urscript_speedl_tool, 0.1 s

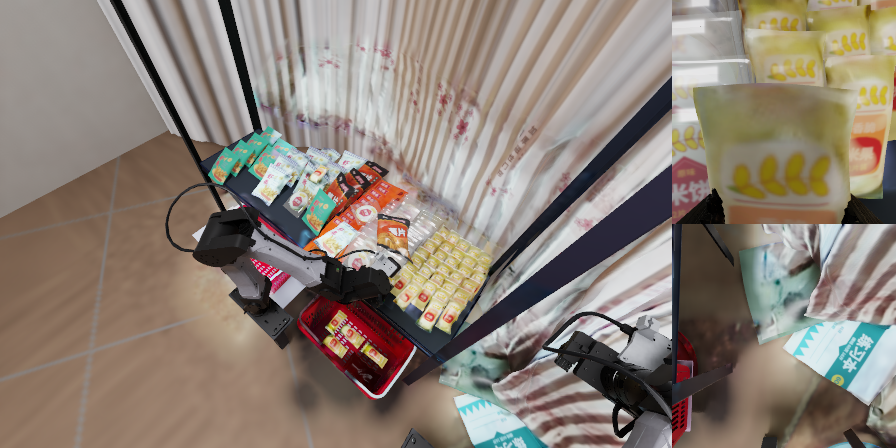R 451 561 89, 29 89 35, 75 1 -66, 94. L 143 771 346, 65 65 40, 60 -11 -79, 38. Camera 867, 0 81 59, 100 0 0

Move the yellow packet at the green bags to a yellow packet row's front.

speedl(in_tool([0.000, 0.000, 0.000, 0.00, 0.00, 0.00]), a=5) # right
rq_move(0) # right
speedl(in_tool([-0.063, 0.002, 0.117, 0.24, -0.16, 0.11]), a=5) # left
rq_move(158) # left
